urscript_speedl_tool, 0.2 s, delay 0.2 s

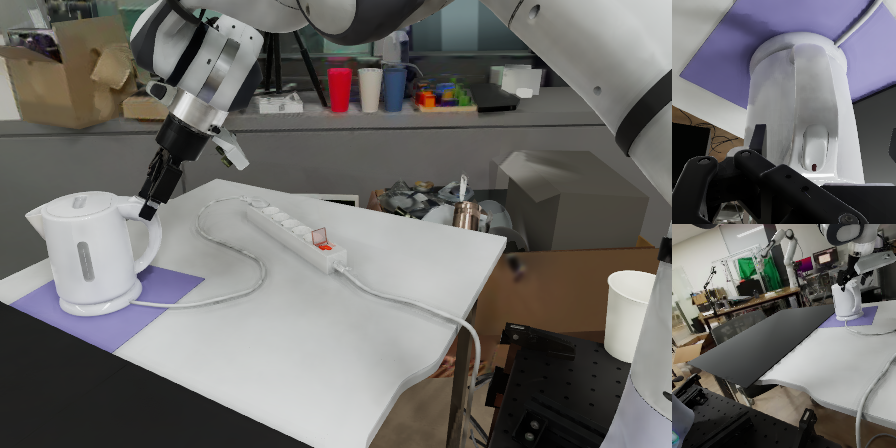R -325 366 861, -53 83 -16, 31 1 -95, 88. Camera 529, 0 42 91, 100 0 0

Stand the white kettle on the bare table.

speedl(in_tool([0.002, -0.003, 0.030, 0.00, 0.00, 0.00]), a=5)
rq_move(0)
